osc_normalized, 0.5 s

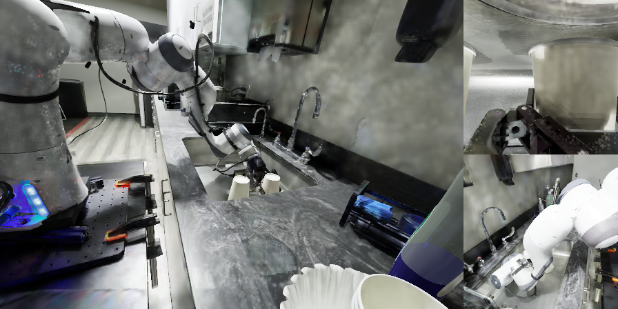R 647 1 -105, 3 -91 -41, 100 3 1, 76. Camera 205 -476 299, 42 82 -39, 90 -41 11

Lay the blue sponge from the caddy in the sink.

[0.008, 0.008, 0.050, 0.003, -0.002, -0.003, -0.99]
